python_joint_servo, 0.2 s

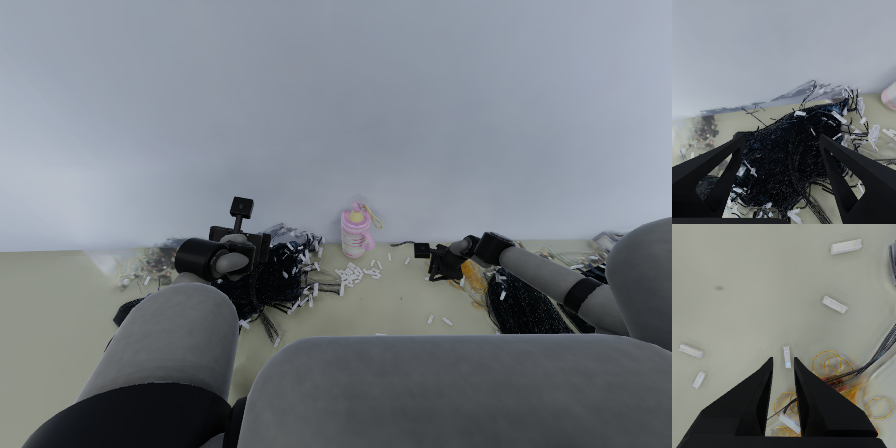R joints -9 53 -29 -102 -18 26 -61, 457 -248 32, 4 26 -97, 98 -20 -2, 25. L joints 26 39 18 -148 39 65 18, 462 290 200, 74 12 -66, -3 -98 -21, 89. Torso joints 693. Base. Camera 63 62 678, 69 -1 -72, -1 -100 0
right.servo_j([-0.158, 0.925, -0.503, -1.784, -0.307, 0.449, -1.063])
right.gripper.move(0.025)
left.servo_j([0.451, 0.684, 0.307, -2.581, 0.683, 1.135, 0.310])
left.gripper.move(0.089)
torso.move(0.693)
base.move(0.000, 0.000, 0.000)

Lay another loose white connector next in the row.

right.servo_j([-0.158, 0.918, -0.503, -1.774, -0.310, 0.442, -1.063])
right.gripper.move(0.024)
